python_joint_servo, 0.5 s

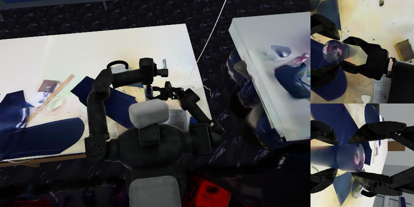R joints -18 -33 26 -106 -23 24 45, 479 -5 91, 31 89 -32, 95 -33 0, 59. L joints -105 7 -100 -85 32 70 -68, 477 -21 156, -1 -1 -100, -99 10 1, 62. Camera -186 -15 1210, 46 -3 -89, -10 -99 -2
right.servo_j([-0.311, -0.576, 0.456, -1.842, -0.405, 0.419, 0.784])
right.gripper.move(0.059)
left.servo_j([-1.827, 0.126, -1.750, -1.480, 0.555, 1.227, -1.189])
left.gripper.move(0.062)

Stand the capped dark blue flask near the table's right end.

right.gripper.move(0.040)
left.servo_j([-1.874, 0.207, -1.854, -1.547, 0.436, 0.795, -1.273])
left.gripper.move(0.059)
